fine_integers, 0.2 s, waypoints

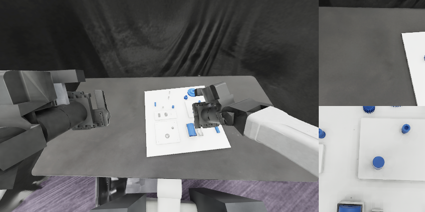R 355 -138 70, 47 7 -88, 7 -100 -4, 42. L 340 247 221, 73 0 -68, 0 -100 0, 73. Camera 157 37 547, 54 1 -84, -4 -100 -4
35484,-13826,6972,-29917,-880,-7555,4152,33987,24737,22056,-28763,72,-12562,7334

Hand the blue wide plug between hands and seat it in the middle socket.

39470,-16489,8390,-28250,-1112,-12248,4254,33982,24727,22030,-28781,76,-12534,7334
